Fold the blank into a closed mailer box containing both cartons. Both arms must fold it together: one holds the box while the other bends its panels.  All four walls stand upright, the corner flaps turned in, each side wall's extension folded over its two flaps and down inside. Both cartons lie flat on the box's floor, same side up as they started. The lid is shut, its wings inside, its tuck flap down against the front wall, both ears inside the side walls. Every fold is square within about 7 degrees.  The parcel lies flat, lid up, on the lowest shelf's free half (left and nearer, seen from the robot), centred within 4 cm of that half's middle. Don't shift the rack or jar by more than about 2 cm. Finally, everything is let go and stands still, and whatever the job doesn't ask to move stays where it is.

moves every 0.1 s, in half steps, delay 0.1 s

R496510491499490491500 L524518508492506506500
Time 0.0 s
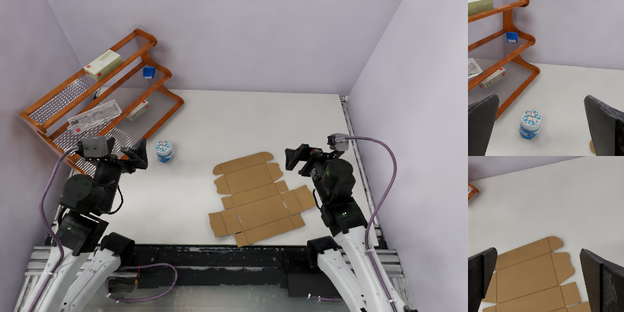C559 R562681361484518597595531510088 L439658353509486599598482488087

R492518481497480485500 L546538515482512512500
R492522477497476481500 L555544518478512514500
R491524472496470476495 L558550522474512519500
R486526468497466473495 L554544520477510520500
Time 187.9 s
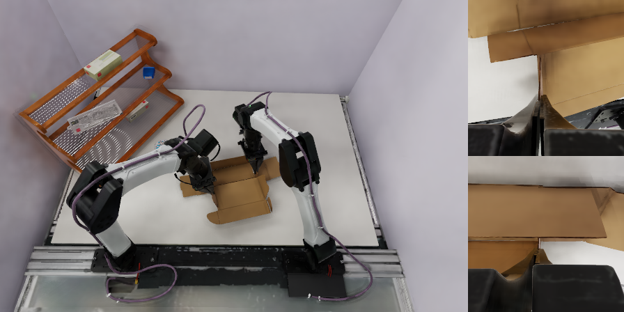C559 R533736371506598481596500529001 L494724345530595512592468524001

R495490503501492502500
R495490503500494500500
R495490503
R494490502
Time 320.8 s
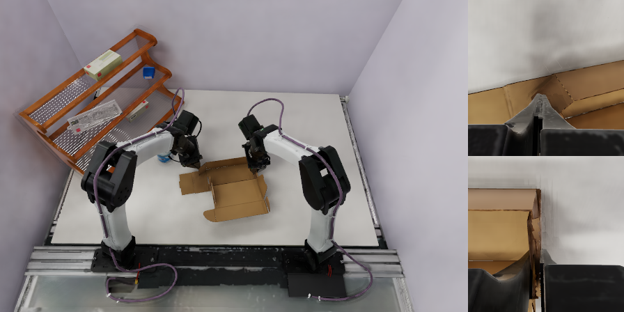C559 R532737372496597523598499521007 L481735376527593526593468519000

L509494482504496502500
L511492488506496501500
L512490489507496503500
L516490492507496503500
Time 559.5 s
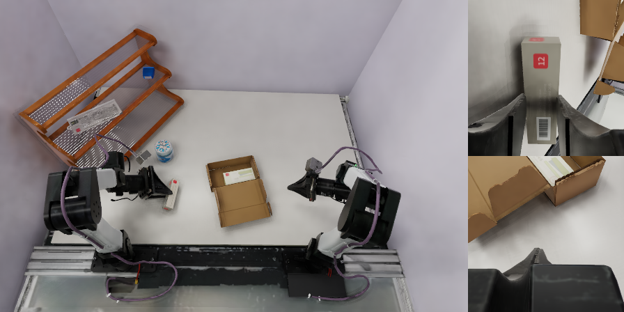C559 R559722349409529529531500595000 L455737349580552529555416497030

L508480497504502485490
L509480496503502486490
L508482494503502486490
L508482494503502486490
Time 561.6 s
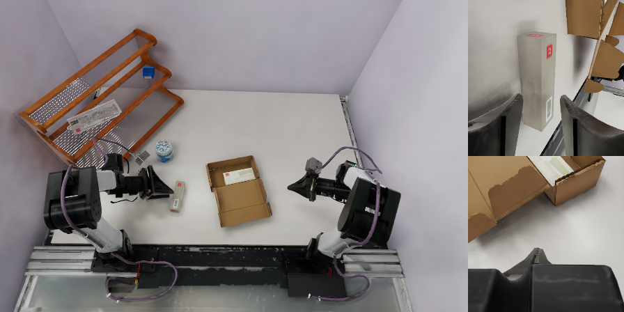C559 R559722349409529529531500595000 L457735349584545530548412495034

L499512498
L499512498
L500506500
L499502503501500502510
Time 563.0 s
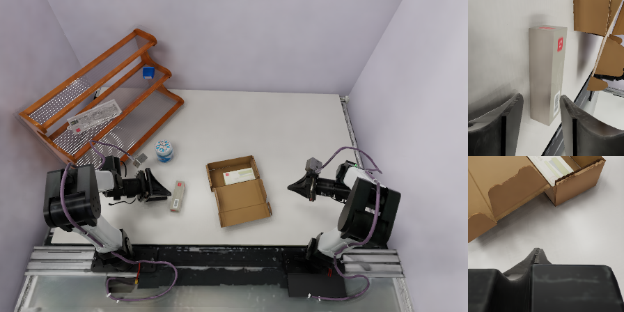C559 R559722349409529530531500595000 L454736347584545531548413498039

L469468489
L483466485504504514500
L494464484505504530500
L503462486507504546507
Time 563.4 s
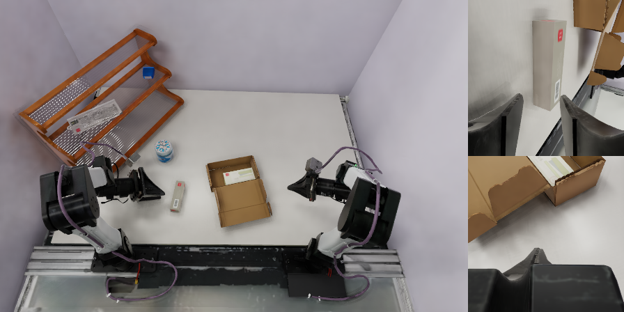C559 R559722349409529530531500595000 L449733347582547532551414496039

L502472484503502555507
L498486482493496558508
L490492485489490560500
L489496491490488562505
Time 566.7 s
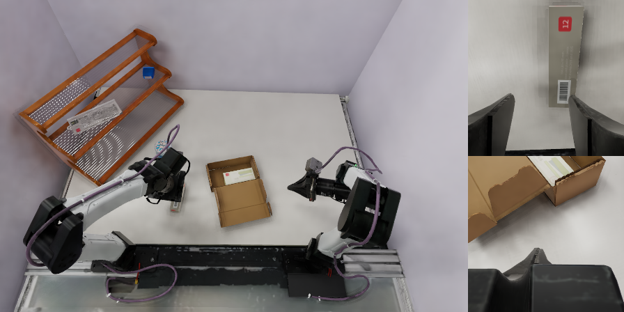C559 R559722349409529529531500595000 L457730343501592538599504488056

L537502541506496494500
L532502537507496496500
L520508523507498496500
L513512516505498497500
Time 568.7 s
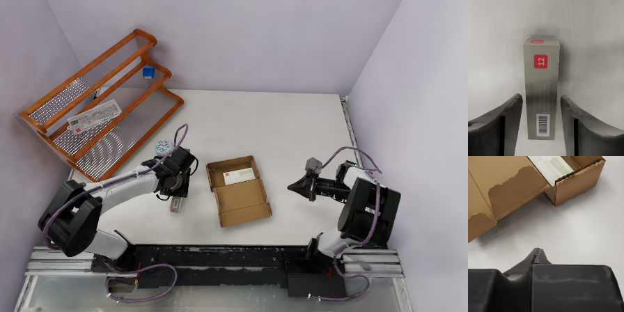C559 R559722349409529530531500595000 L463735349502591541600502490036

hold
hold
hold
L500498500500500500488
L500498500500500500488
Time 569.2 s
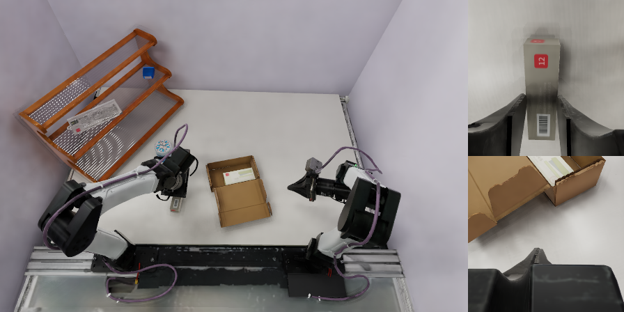C559 R559722349409529530531500595000 L463735349502591541600502490031

L500498500500500500490
L500498500500500500491
L500498500500500500491
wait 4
L500486500499500496490
L498472501499500488490
L500468500497502473490
L501466502496502457490
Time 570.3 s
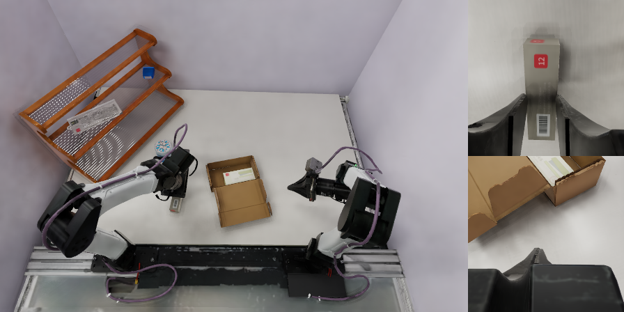C559 R559722349409529530531500595000 L462734349503591540600500491030

L503472501493504447490
L508482494493508442490
L519486492494512440490
L527484497496514436490
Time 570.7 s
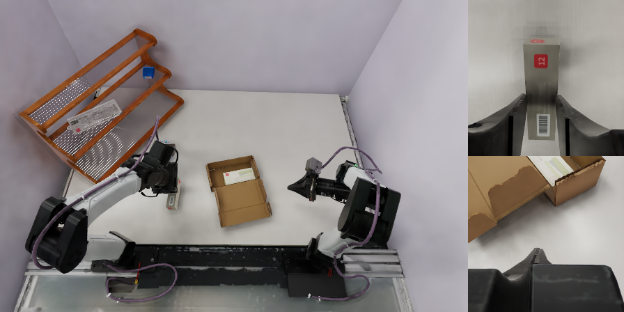C559 R559722349409529530531500595000 L459731349519590539598480497030

L531484499499516433490
L530484502502516431490
L533484502504516430490
L532480505506516429490
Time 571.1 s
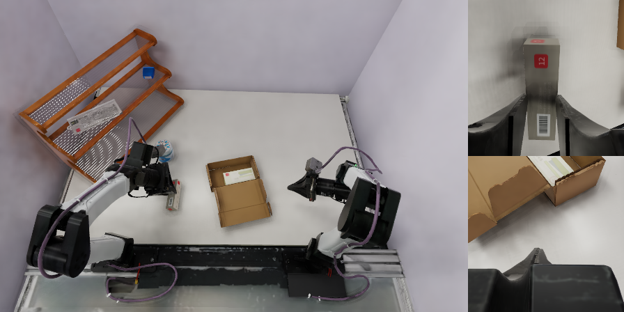C559 R559722349409529530531500595000 L458732349542584535589455501030

L533480507507516431490
L532486505506516433490
L530490502508516437490
L527488501510516438490
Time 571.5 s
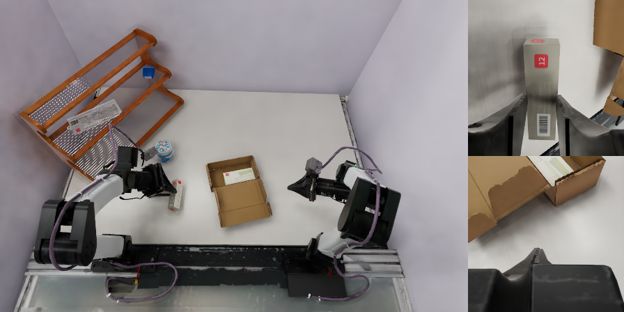C559 R559722349409529530531500595000 L459734349562571534574433504030

L524486503512514439490
L521488503511514440490
L519486499512512453490
L515488497511512455490
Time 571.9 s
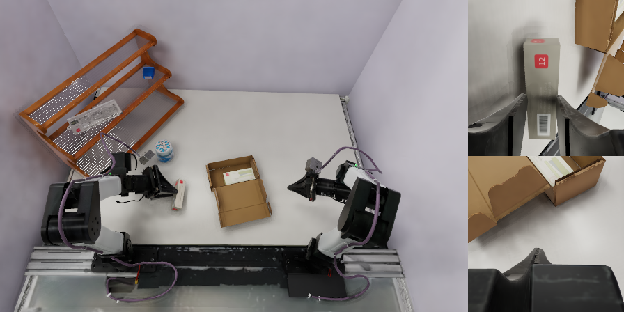C559 R559722349409529530531500595000 L460735350578554533556417503030

L514492496509510456490
L511490495507508460490
L508488494506506472490
L507486493505506482490
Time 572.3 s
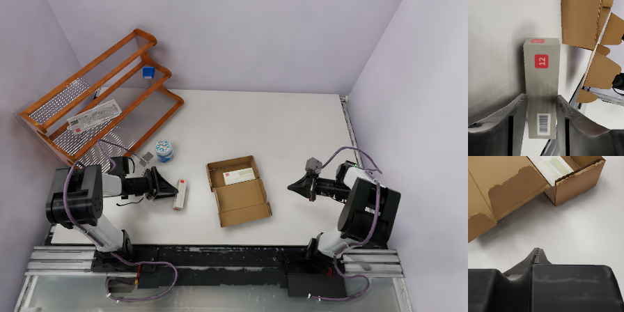C559 R559722349409529530531500595000 L461736350586540533542409500030

L507484493503506486490
L507484493503506486490
L507484493501506487490
L506484491501506487490
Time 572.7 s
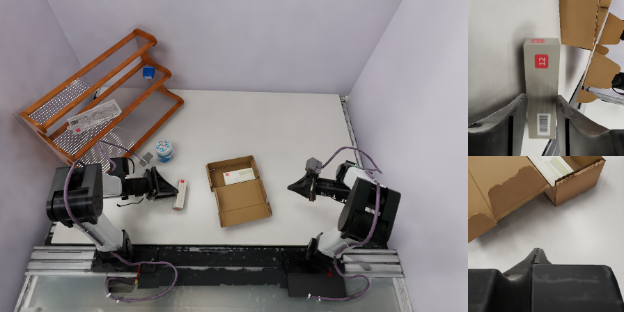C559 R559722349409529530531500595000 L461736350586538533541409499030

L506486491501504487490
L504488495502502492490
L502494496
L502496499
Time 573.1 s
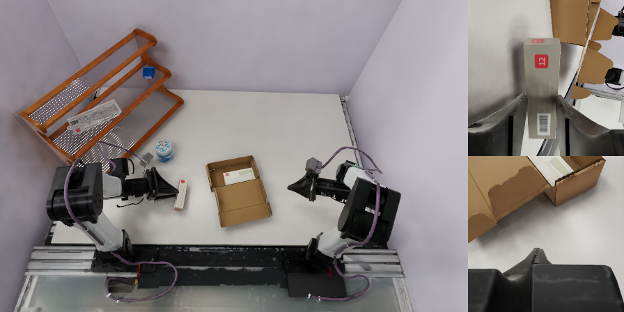C559 R559722349409529530531500595000 L462735349588534532537407498030

hold
hold
hold
hold
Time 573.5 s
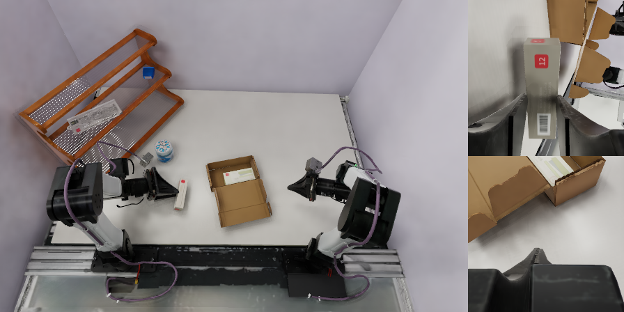C559 R559722349409529530531500595000 L462734349589533532536407498030

L498506501
L498510501
L498516501
L500520500
L500518500
L498512501
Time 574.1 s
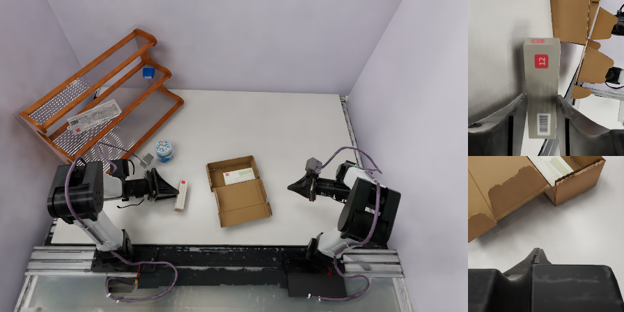C559 R559722349409529530531500595000 L462736349589533532536407498030

L498506504501500502506
L499506503
L499506503
L499504503
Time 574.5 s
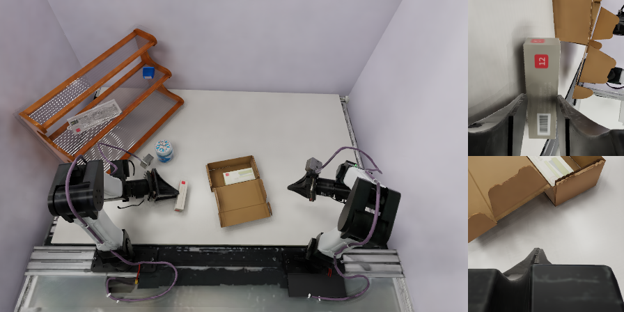C559 R559722349409529530531500595000 L462736349589533532536407498030

L499504503
L499502503500500500514
hold
L499500503501500502496
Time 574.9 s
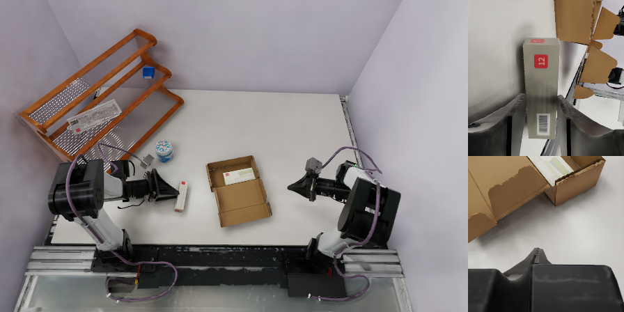C559 R559722349409529530531500595000 L462737349589533532535406498037

L498502504499500503488
L498502504499500503491
L498502504
L498502504
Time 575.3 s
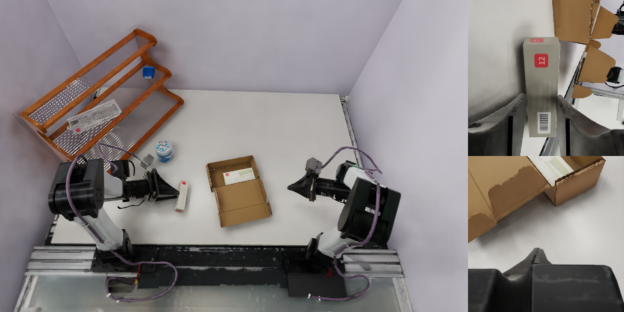C559 R559722349409529530531500595000 L462737349589532531535406498031

L497504502
L498504501499500503505
L498504501501498502505
hold
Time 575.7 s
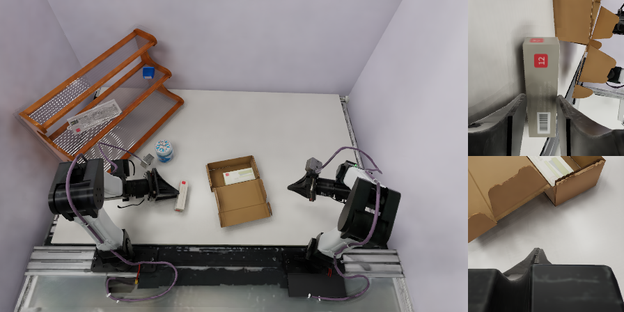C559 R559722349409529530531500595000 L462737349589533531535406498033

hold
hold
hold
L492500498
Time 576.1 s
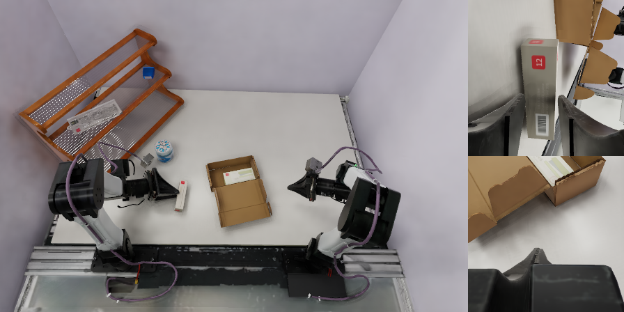C559 R559722349409529530531500595000 L462737350589533532536407497035

L483500497
L479500497
L479498497
L484494498
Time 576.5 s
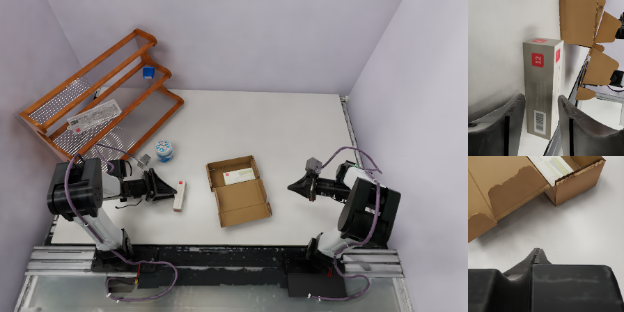C559 R559722349409529530531500595000 L459738350588534534537407499035

L486494497501506497500
L487494494501506497500
L486494493499506496500
L492494491501506497500
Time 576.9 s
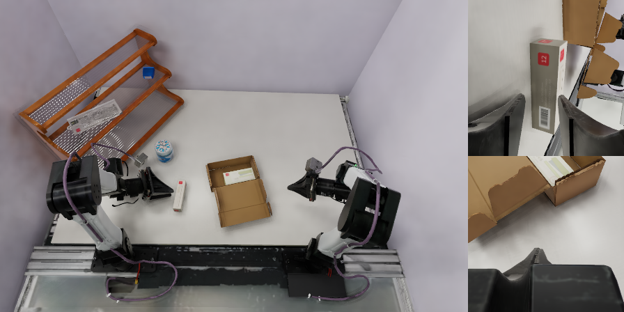C559 R559722349409529530531500595000 L456738351588535534537407499035

L497494492501506497500
L503494491
L503494493
L504494495
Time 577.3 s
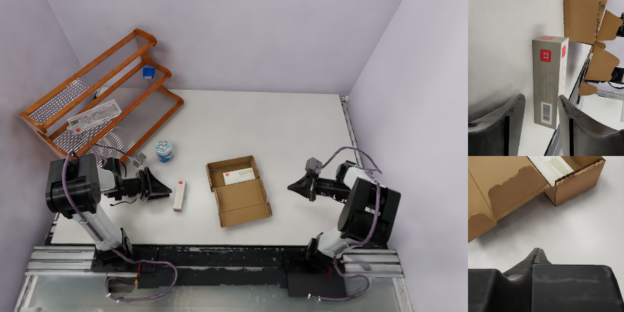C559 R559722349409529530531500595000 L455738351588535533537407498035

L502494496
L503494498
L502494499
L503494501
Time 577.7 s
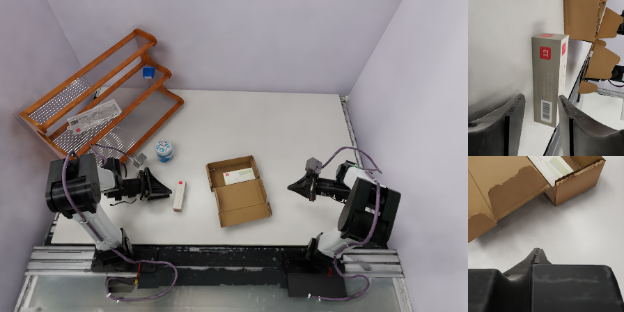C559 R559722349409529530531500595000 L455738350588535532537407498035

L503494501
L503494501
L501494502
L503494501
L503494501
L503496501
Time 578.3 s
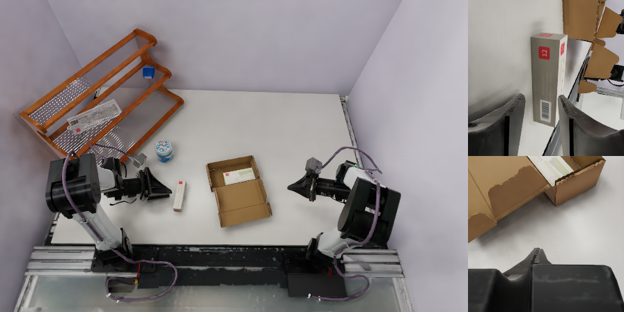C559 R559722349409529530531500595000 L455737350588534531537407498035

hold
hold
hold
hold
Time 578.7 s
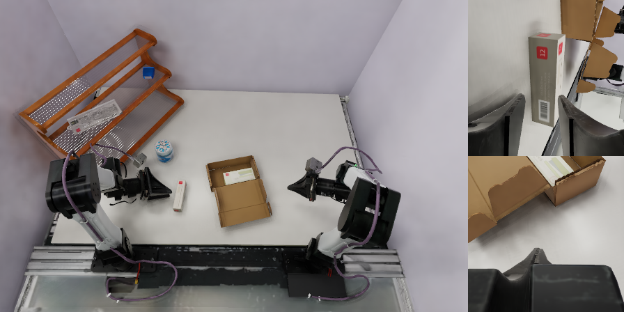C559 R559722349409529530531500595000 L455737350589534531536407498035

L495476496501498516500
L490454492502498532500
L491444487505498547500
L495456482503498558500
L503484472493494562507
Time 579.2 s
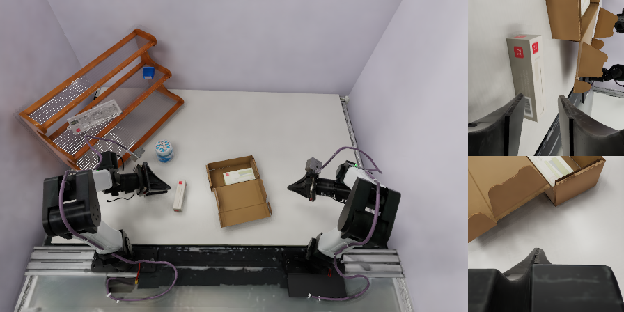C559 R559722349409529530531500595000 L455727351585540535546412489035

L504508466485490565507
L500514471485488568508
L494512480490484569500
L488510486493482569506
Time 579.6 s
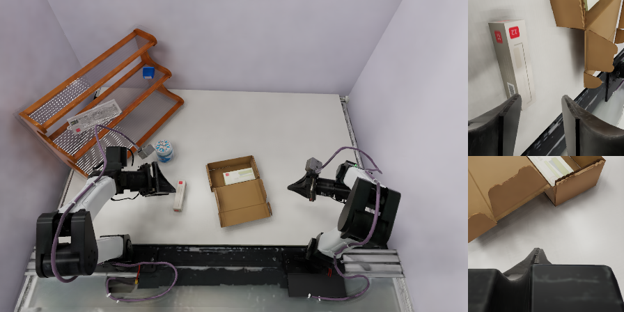C559 R559722349409529530531500595000 L460723345573560533566427486043

L483510489499480570500
L481514493500480569500
L479518497502478568500
L476524504505478569500
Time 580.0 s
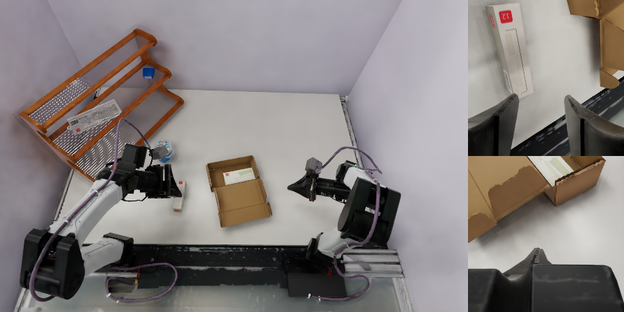C559 R559722349409529530531500595000 L464722341555577532583447484047

L475524509508478567500
L469520515508478552500
L469518518510478548505
L472514519512478547505
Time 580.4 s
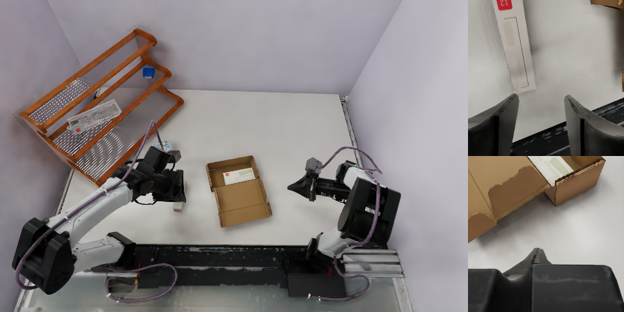C559 R559722349409529530531500595000 L466725338536588533593468484048

L476512518514482546500
L482510517514486546500
L478508517514484546500
L479506519515484545500
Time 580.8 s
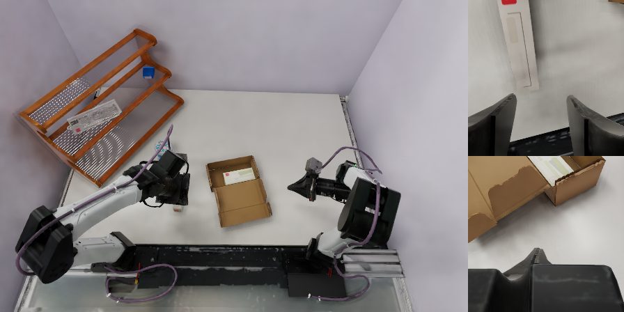C559 R559722349409529530531500595000 L467727337521592534597483485052

L477502520514486536500
L471500522515486526500
L468496524513486520500
L471494524514488517500
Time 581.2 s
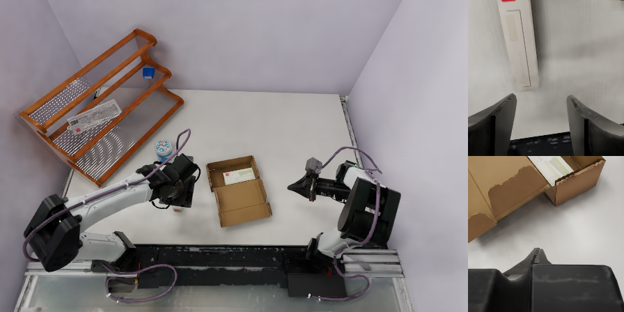C559 R559722349409529530531500595000 L468728337510593535599494485052

L474494522513490516500
L476494521512490514500
L479496519511492512500
L482498517509494511500
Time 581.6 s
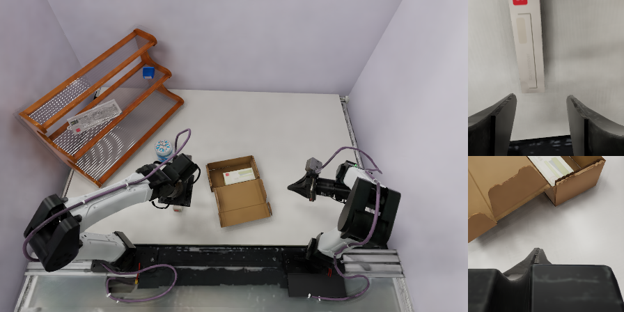C559 R559722349409529530531500595000 L466728338507592538599498488052

L486498512506496508500
L491500508503498505500
L496498505
hold
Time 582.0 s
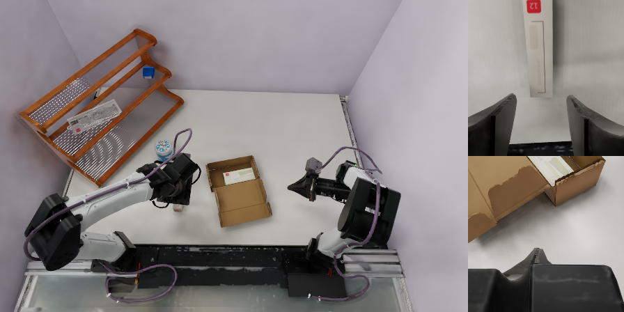C559 R559722349409529530531500595000 L464727340502591540599502490052

hold
hold
L500512507500498500500
L499520513
L498526516500496500500
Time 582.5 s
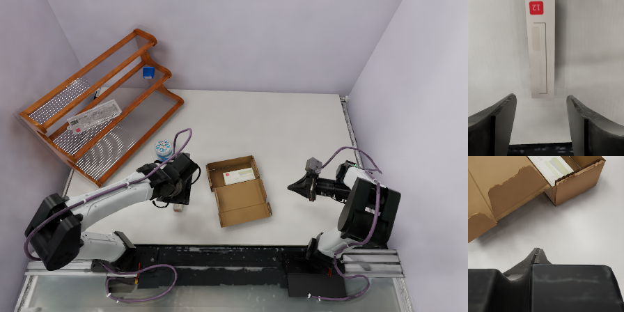C559 R559722349409529530531500595000 L464728340501591540600503491052

L500524514
L501524509
L501528502
L498530497
